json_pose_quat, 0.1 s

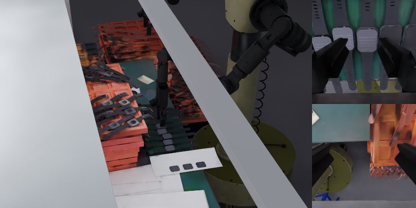R 456 -425 193, 0 -2 -100, -3 -100 2, 78. L 523 199 49, 2 0 -100, -1 -100 0, 43. Base. Camera 924 1881 1364, -18 -80 -58, -98 22 0
{"right": {"position": [0.456, -0.425, 0.193], "rotation": [0.008, 1.000, -0.013, 0.002], "gripper": 0.078}, "left": {"position": [0.523, 0.199, 0.049], "rotation": [0.002, 1.000, -0.007, 0.008], "gripper": 0.043}, "base": [0.000, 0.000, 0.000]}

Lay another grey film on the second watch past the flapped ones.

{"left": {"position": [0.512, 0.244, 0.052], "rotation": [0.000, 1.000, -0.005, 0.006], "gripper": 0.045}, "base": [0.000, 0.000, -0.001]}
